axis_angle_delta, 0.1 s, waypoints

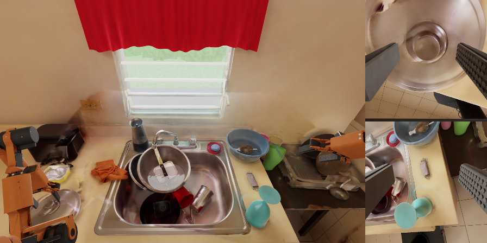R 477 -451 308, 54 20 -81, -18 -92 -35, 73. L 424 537 91, -1 0 -100, 38 -93 0, 67. Base. Camera 49 -1 761, 81 0 -59, 0 -100 0

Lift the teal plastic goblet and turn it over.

right position: 0.0 0.0 0.0; rotation: -0.42 -0.81 -0.41 0.4
left position: 1.2 -1.7 4.0; rotation: -0.08 -0.41 -0.91 5.0; gripper: 7.2
base: 0.0 0.0 0.0
